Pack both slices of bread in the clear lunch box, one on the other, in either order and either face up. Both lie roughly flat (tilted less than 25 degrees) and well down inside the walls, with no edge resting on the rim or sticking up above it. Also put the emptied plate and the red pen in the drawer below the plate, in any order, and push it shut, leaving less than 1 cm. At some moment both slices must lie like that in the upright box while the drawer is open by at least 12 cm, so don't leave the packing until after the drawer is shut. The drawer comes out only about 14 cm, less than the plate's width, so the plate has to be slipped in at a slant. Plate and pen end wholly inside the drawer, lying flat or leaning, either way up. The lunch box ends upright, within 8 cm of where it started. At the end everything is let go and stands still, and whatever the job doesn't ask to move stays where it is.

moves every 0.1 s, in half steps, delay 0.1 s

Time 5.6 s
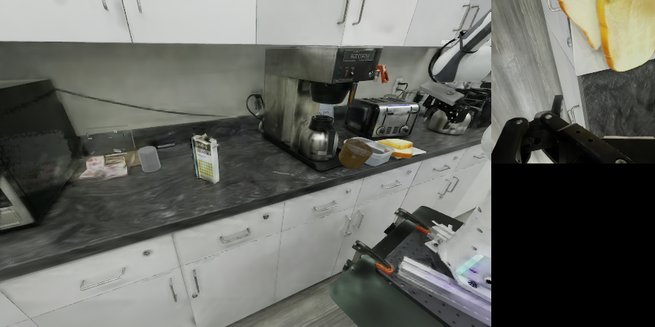C529 R696569450514595529480474595088e645455336

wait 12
R490518520504488501500
R482538542508478499500
R478554554509470497500
R482572559508468493500
R485574558508470493500
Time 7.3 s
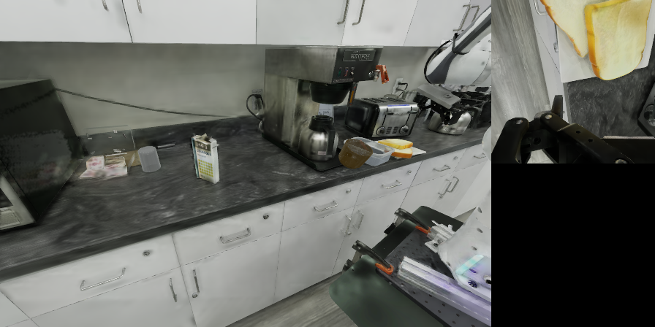C529 R693572455510593535472469591088e644455340

R490568554508472491500
R497552547506478492500
R505544540502484493500
R511538534501488496500
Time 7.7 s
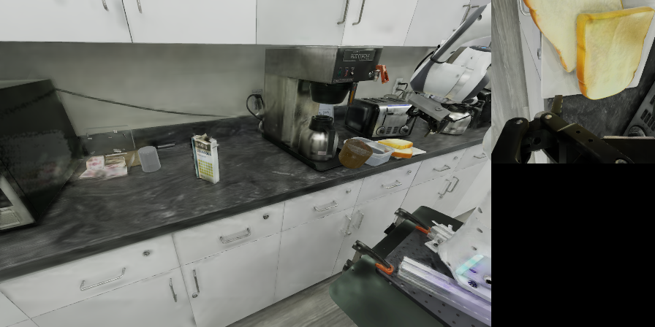C529 R689581461508591540461466585088e644458350

R516534528501492496500
R516530524501494496500
R515528520
R513526519
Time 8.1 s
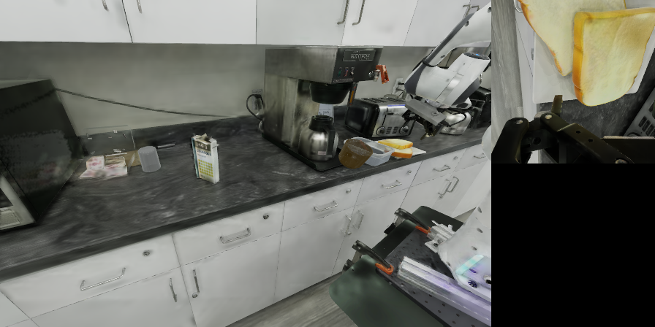C529 R689584464507591541458466584088e644460355

R513524519
R513524519
R512520517501496497500
R511516515
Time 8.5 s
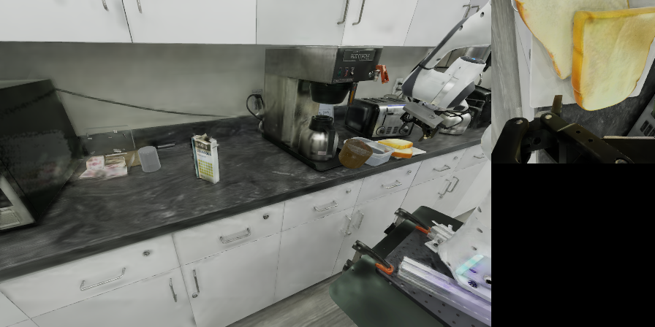C529 R689588466507591541458466584088e645461359

R513510513
R512506511
R511504509
R511504507
